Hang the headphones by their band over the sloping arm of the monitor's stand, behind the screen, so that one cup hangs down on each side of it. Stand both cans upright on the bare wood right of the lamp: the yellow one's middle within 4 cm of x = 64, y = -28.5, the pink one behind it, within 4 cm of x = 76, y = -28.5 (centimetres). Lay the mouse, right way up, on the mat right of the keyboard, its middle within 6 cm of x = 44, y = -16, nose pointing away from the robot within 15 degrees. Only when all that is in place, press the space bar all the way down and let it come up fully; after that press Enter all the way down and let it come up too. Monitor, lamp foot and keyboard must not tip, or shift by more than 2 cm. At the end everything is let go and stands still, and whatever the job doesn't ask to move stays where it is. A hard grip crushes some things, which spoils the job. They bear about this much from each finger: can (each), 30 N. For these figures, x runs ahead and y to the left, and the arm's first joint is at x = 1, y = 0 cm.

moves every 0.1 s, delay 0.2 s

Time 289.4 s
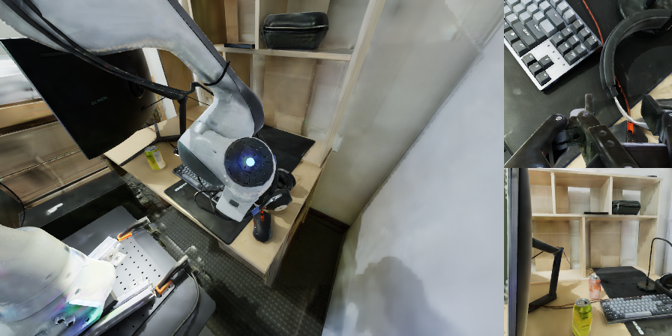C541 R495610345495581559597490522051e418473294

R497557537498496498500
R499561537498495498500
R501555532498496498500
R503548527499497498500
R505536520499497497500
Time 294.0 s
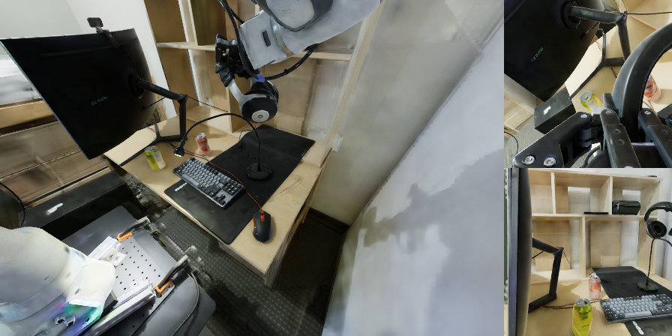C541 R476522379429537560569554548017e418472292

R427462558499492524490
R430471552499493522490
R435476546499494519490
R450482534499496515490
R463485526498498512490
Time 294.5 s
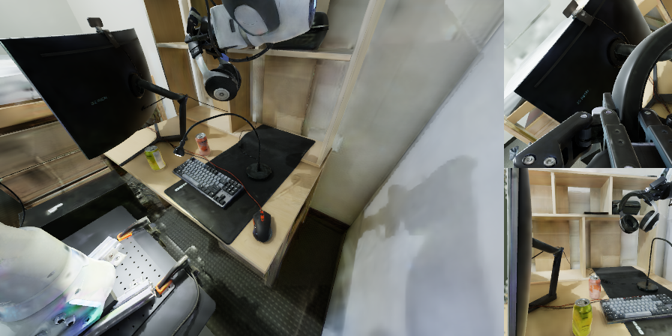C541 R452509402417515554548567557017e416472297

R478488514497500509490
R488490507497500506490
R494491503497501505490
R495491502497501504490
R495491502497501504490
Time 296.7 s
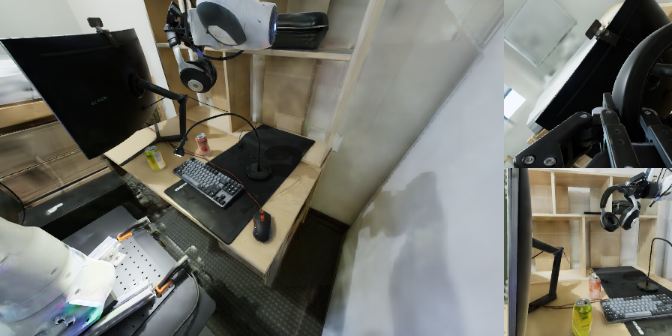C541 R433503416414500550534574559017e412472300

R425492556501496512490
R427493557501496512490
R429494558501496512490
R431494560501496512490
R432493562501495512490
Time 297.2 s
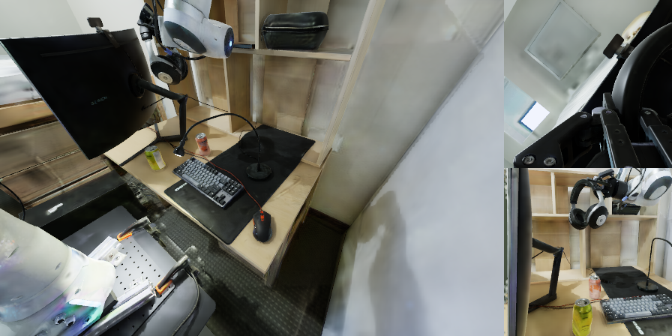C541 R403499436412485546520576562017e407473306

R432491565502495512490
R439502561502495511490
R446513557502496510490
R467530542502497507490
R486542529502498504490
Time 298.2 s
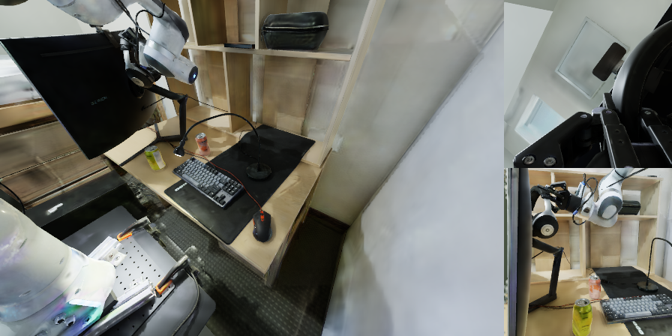C541 R368508464415466541499578563017e404484327

R503561504500499497490
R502571506499499496490
R501580507497499495490
R500591509496499495490
R499601511495500495482
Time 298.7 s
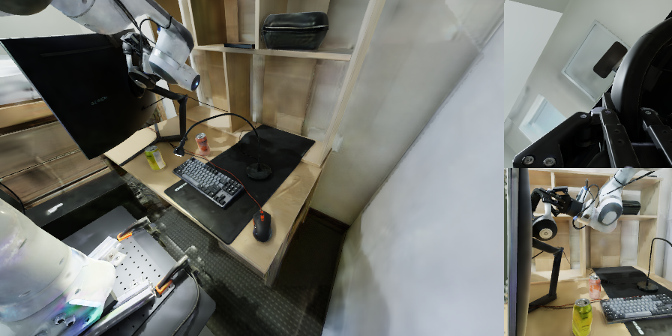C541 R370511463416461538497574567018e405486329

R497610513494500494480
R495617516493499493478
R500500500500500500481
R500500500500500500484
R499498499499499500484
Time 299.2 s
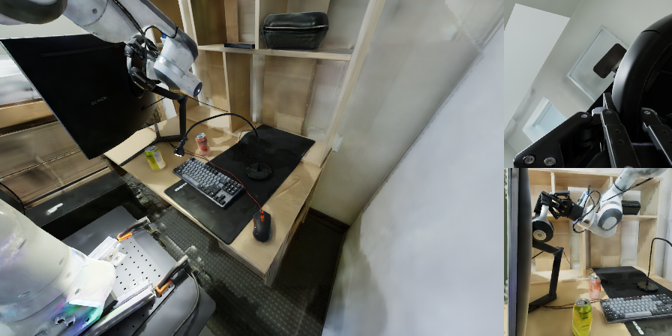C541 R372513463418457537495571570017e407488331

R499503499499499499485
R501503498500499499485
R501502498500499499485
R501502498
R501502498
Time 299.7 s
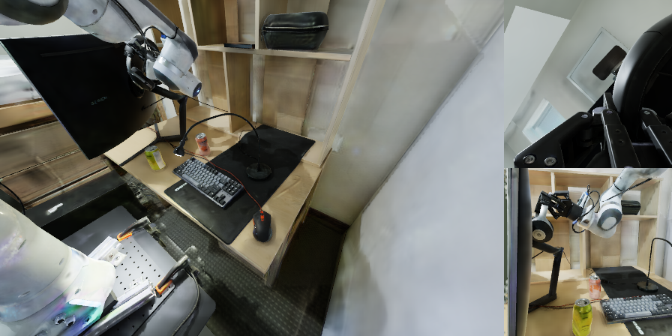C541 R371512463418456538494571570016e407488331

R501501497
R501501498
hold
hold
hold
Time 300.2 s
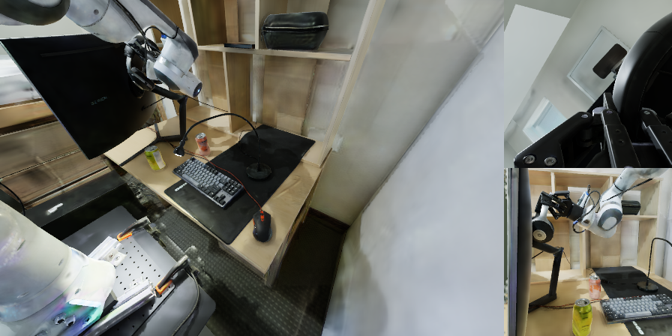C541 R371512463418457537494571570016e407488331

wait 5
R500489501
R500478501
R499468499498500498490
R497462497496500496490
R496466493493499493490
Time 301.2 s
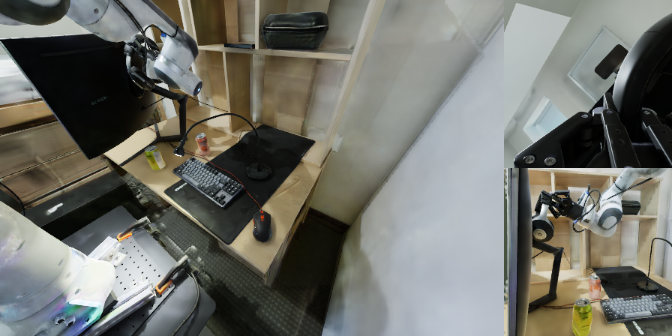C541 R371511463418457537494571570016e407488330

R494474490491498491490
R496484491493499493490
R498492493495500496490
R500499495497500499490
R501504496
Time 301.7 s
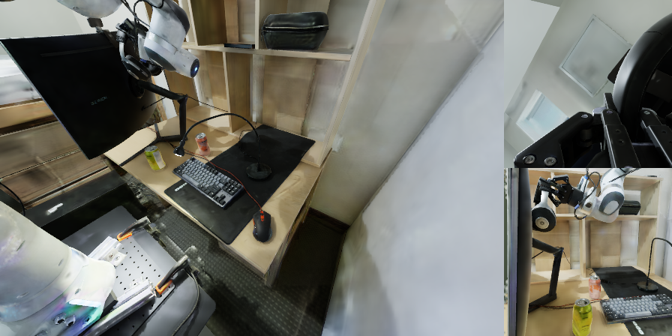C541 R370500462414466538499575566016e405483325

R501504497
R501502497
R501500497
R500499498
R499498498
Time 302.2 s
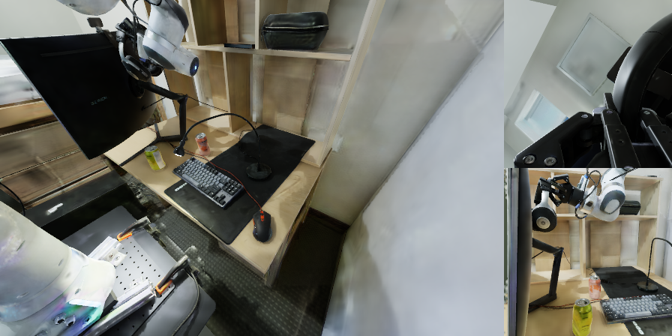C541 R370501461414467539500576565016e405482324

R498497498
R498498498
R498498499
R499500499
hold
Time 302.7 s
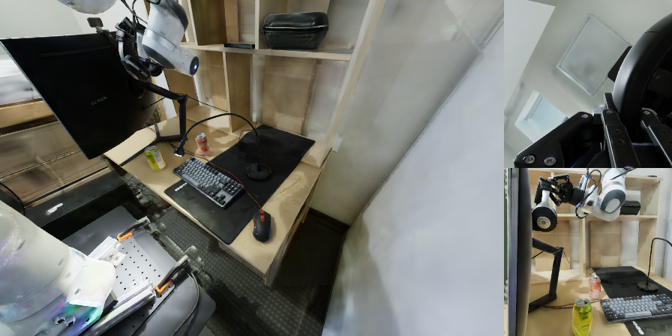C541 R370501461414468539500577564016e405482323

hold
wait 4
R501499500500498499490
R501500500500495497490
R501501499499490494490
R501503499498485491490
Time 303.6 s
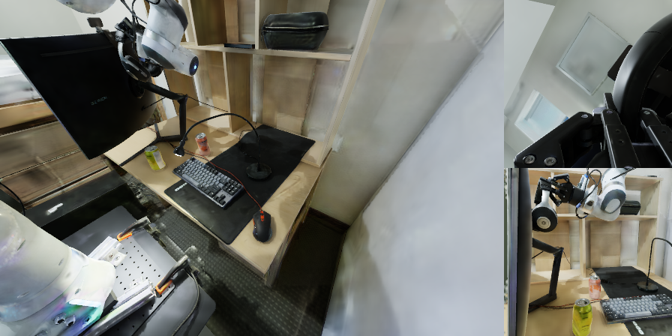C541 R370501460414468539500577564016e405482323

R502505502498482489490
R503508505498480489490
R504514507498483491490
R504519508498485492490
R504526509499490495490
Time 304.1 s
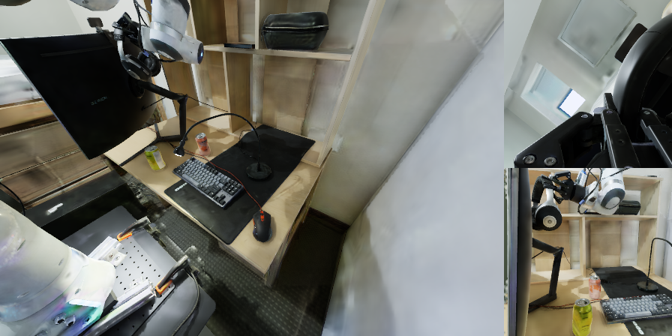C541 R369500457406478524498579562016e406485327

R503529508500493497490
R503528507500496498490
R503526505500497499490
R503524504
R502523503502498499490
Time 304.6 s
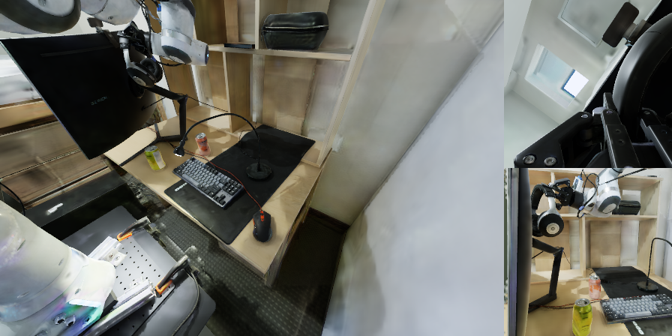C541 R369508459403483517496581559016e409491334

R502525503503499498490
R503529504502499498490
R503533504
R503537504
R503540504
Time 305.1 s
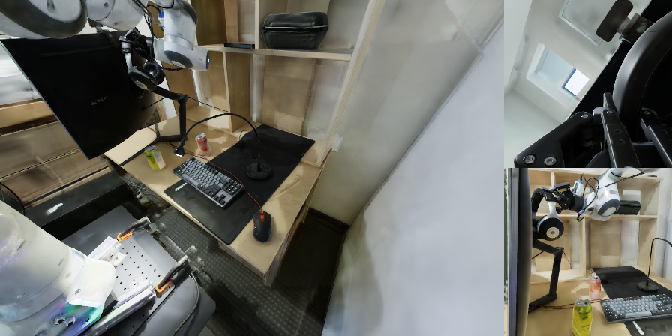C541 R369511458403482516495580560016e409492335

R502544504
R502550506
R502555507498500498490
R502565510497500497490
R502575514496501497490
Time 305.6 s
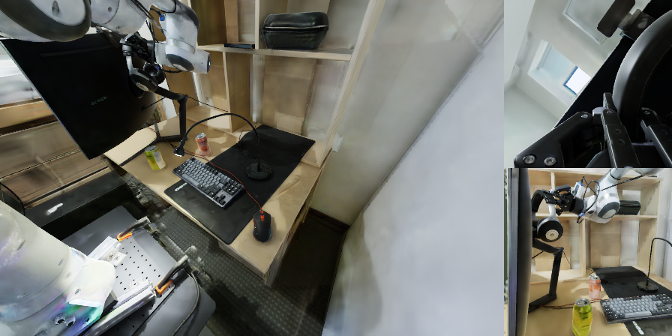C541 R369513457403481514493578563016e410494336

R501585518495501496490
R501594521494501495490
R500601525494502495482
R498610528493502494480
R496619531492502493479
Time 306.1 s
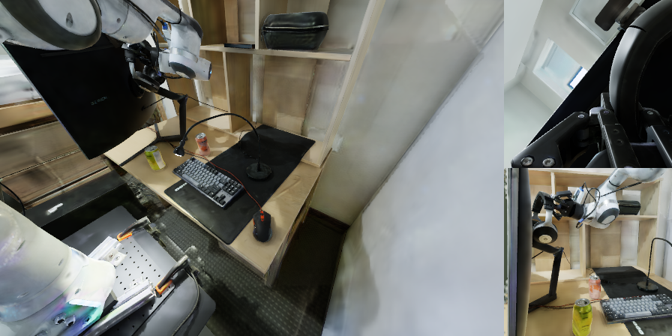C541 R370518457403477512490575566021e411497338

R493629533490502492478
R490639536490503490477
R487650540489504489477
R485656541489504488490
R483661542489505487490
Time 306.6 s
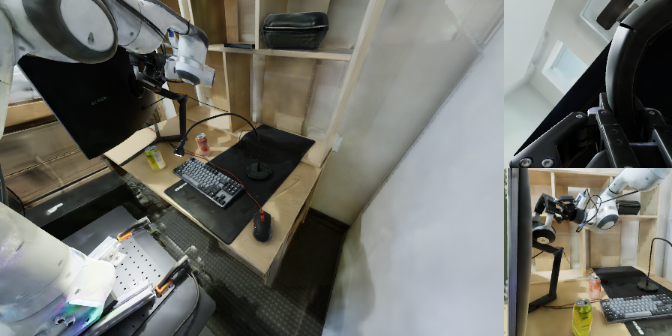C541 R373520458404472509485572567023e413501341

R482661542489505487490
R481661542489505486490
R480661542489505486490
R479661542489505485490
R478660542489504485490
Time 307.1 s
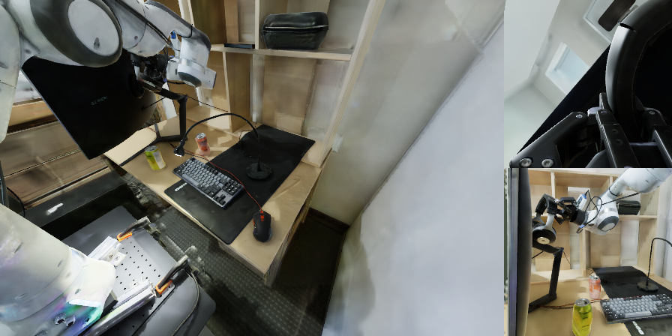C541 R374520457405470508483572567023e415502341

R477660542489504484490
R477660542489505484490e494573541
R476660543489505484490e493572540
R476660543489505484490
R474659543489505484490
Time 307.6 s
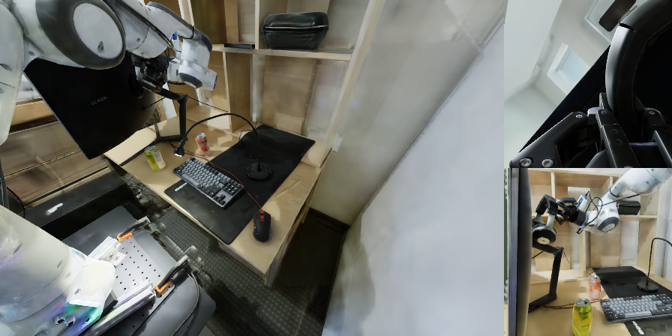C541 R375520457405469508482572567024e416503341

R472658543489505485490
R471657544489505485490
R471657544489505485490
R471657544489505485490
R471657544489505485490
R471657544489505485490
R470657544489505485490
R470657544489505485490
R470657544489505485490
R470657544489505485490
R500500500500500500490
hold
R500496500
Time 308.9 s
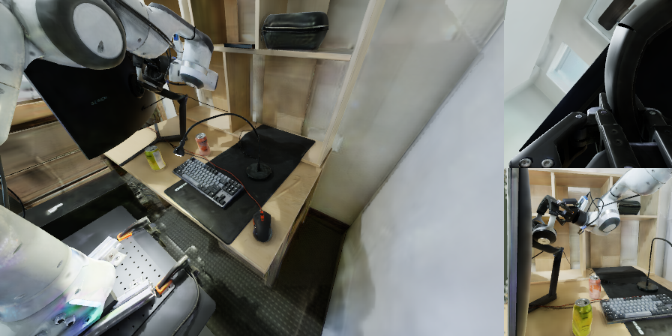C541 R376521457405469508483572567024e416503341

R500505504498501499481
R499512506497501499483
R498515506497501499485
R498516506497501499485
R498516506497501499485
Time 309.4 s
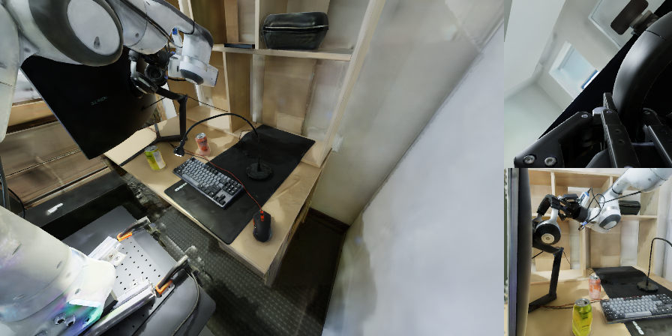C541 R377516455405469507482570569016e416502340

R498516505
R499516504498499498490
R500516502500497497490
R501516500502496496490
R503517497505493495490
R505517494507491495490
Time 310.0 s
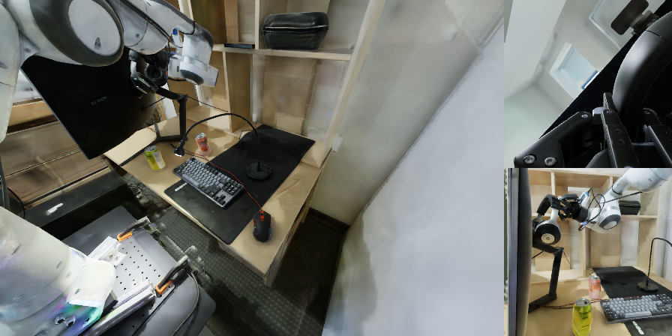C541 R377516455405469506481570569016e416502340

R507516494507491495490
R507515495507491496490
R506515500506493497490
R504514503506494497490
R502514507504496498490
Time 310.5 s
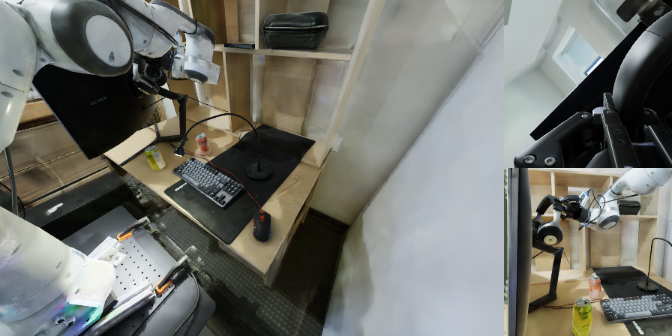C541 R378518453404472498479567571016e418507343

R500514510503496498490
R499515511502497498490
R498516513501497497490
R497516510500497497490
R496516508499497497490
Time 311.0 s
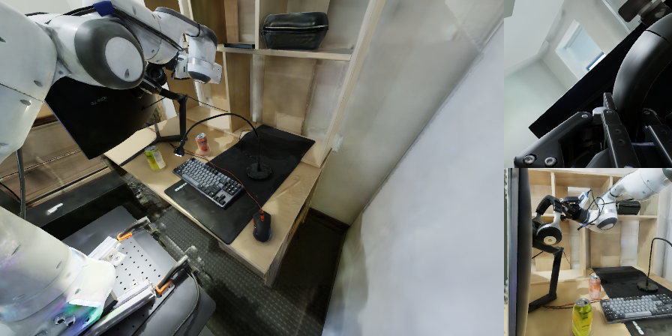C541 R379518455404473495478564574016e419512346

R495519505499498497490
R494522502499498497490
R492524501499498497490
R491527499499498497490
R490529498499498497490
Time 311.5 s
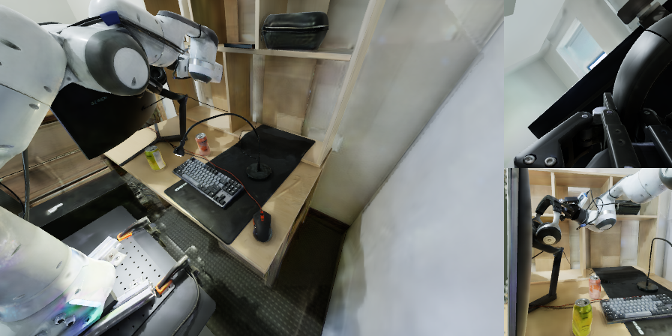C541 R379518456404473494477563574016e419515347

R489532496499499497490
R489534494499499497490
R488536492498499497490
R488537491498499496490
R487538490497500496490
R487540489497500495490
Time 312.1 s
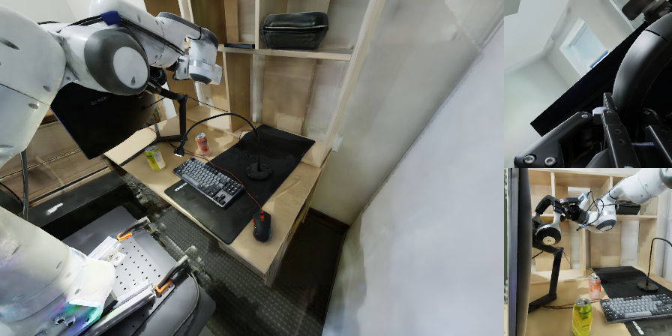C541 R379519454405471492475562575016e419515347

R486542487497500495490
R485544486497500494490
R485545485497500494490
R485544488496500493490
R485543489496500493490
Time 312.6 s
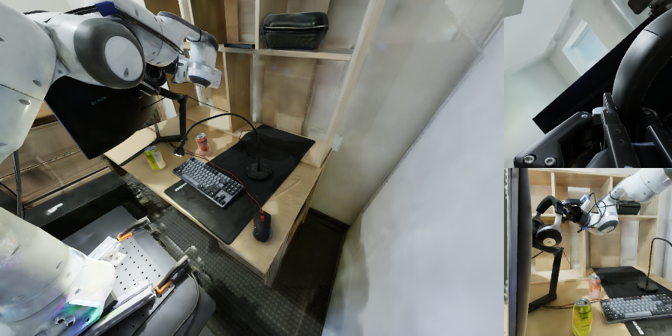C541 R378520451405470492474561575016e419511345

R485543491496500493490
R485543492496500493490
R486543493495500493490
R486544493495500493490
R486544494495500493490
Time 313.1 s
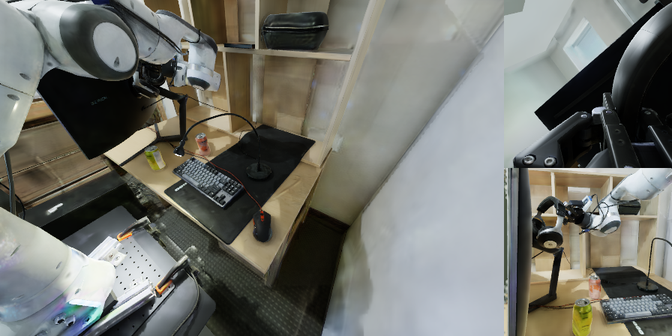C541 R377523446405469491474560576017e419508343

R486542496496501493490
R487539499496501493490
R488537501496501493490
R488536503495501493490
R489535504495501493490
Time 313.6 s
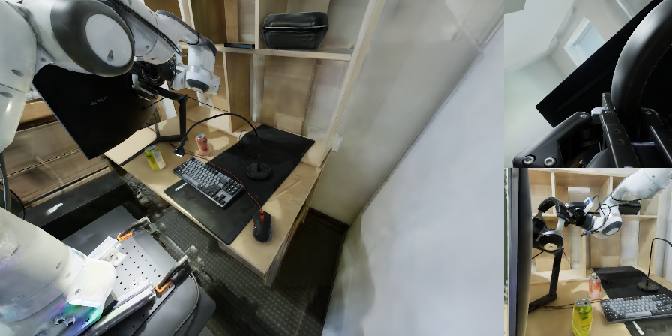C541 R377525444405469491473560575018e419506342

R489535505496501493490
R489535505496501493490
R489535505496501493490
R489535505496501493490
R489535505496501493490
R489535505496501493490
R489535505496501493490
R489534505496501493490
R489534505495501493490
R500500500500500500490
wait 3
R502495503499499500490
R504490507497499501490
R506485510496498501490
R508480514495498502490
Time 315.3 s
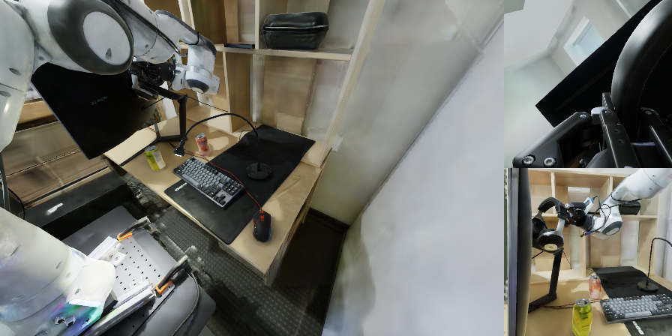C541 R377525443405470491473560575018e419505342

R509478517495498502490
R510479519494498503490
R509481522494497503490
R509482524494497504490
R507483526494497504490
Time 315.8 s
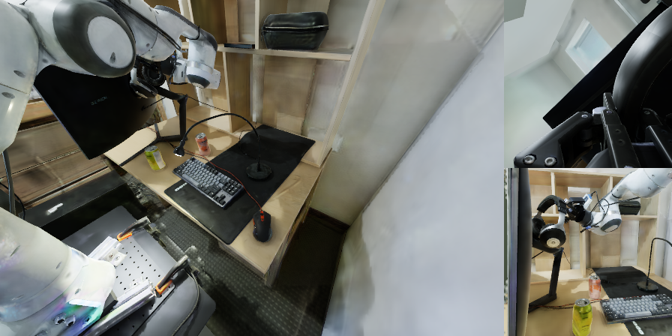C541 R378519446405469491472565570016e419507343

R506484527494497504490
R505485527494497504490
R504486527495496504490
R502487526496497503490
R501488524496497503490
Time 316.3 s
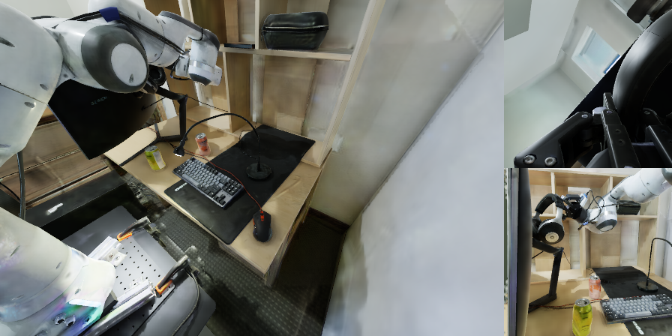C541 R380515454406466492469571563016e420515346

R500491518498498502490
R500493511
R499494507
R499495505
R499495505
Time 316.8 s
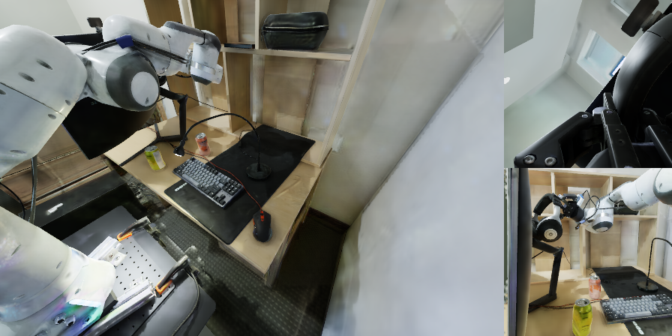C541 R381513460407464492466574559016e420524350

R499495504
R499495504
R499496502
R499497501
R499497500
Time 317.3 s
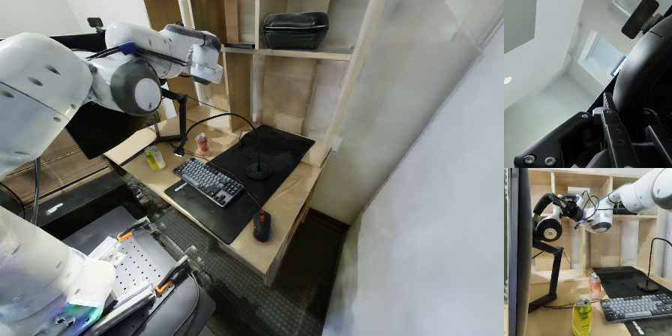C541 R381512461407463491465573559016e420527351

R500498500
Re500501500
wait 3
R501498499502501501490
R500497499503502501490
R498496498507504501490
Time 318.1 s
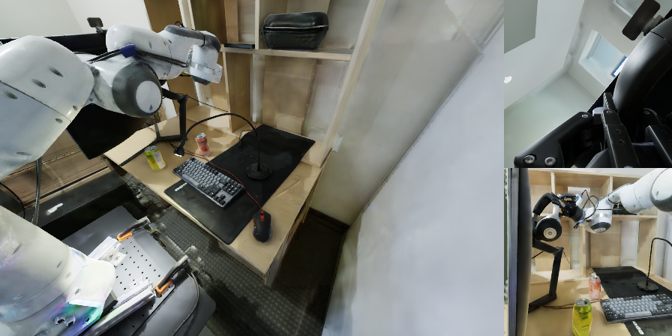C541 R380512461408463491465573559016e419528352

R497497498510506501490
R493500498511508500490
R490503498512508500490
R489504497510508499490
R490505496508506499490
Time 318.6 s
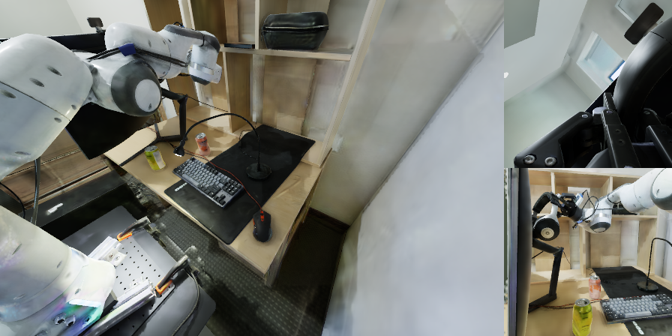C541 R379511461408462492466567566016e419527352

R493504495506505499490
R497503495504504498490
R501505495503503498490
R504508496502503498490
R507511496502502498490
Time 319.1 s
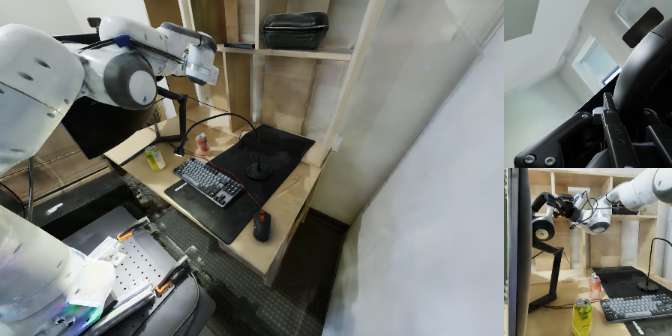C541 R376512462408461493469562572016e418524351

R509513496502502498490
R511515496502502498490
R512517495503502498490
R514518495503501498490
R514519494503501498490
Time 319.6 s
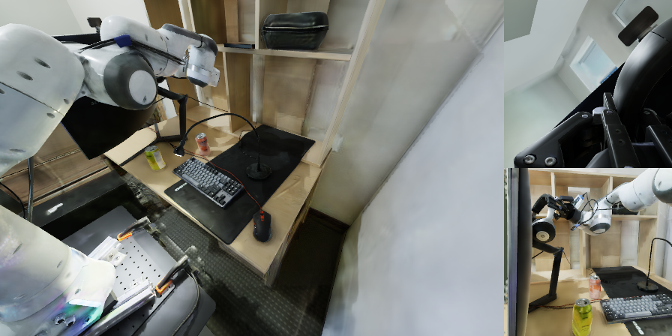C541 R377514462408462494470563571016e418524351

R515519493503500498490
R515519492504500498490
R515520491504499498490
R515521490504499497490
R515523490504498497490
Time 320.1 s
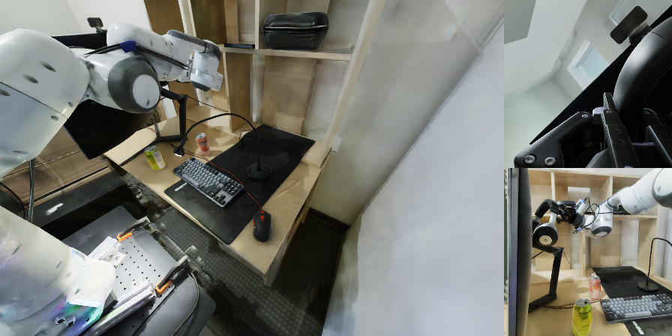C541 R381519463408461497471564572016e420526351

R515525490504498497490
R512521490504498497490
R511521490504498497490
R510521490504498497490
R509521490504498497490
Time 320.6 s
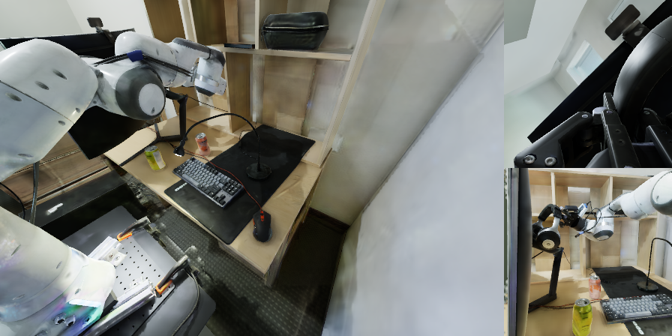C541 R384523464408461497471563572016e421530352

R508519491503498496490
R508520492503498496490
R509521492503498496490
R509522492502498496490
R509523493502498496490
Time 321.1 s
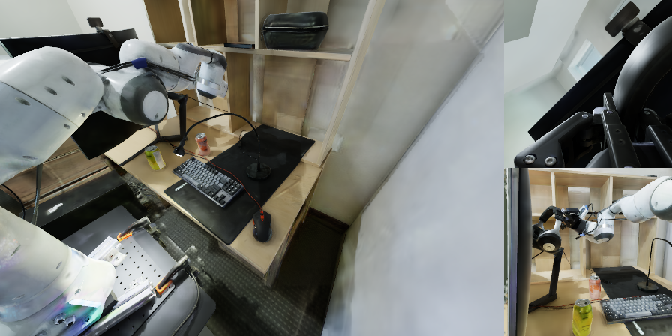C541 R386525463408460496470562573016e422534352

R507521494501499496490
R506519494501499496490e504509500
R505516494501499496490
R504515494501499496490
R504514494501499496490
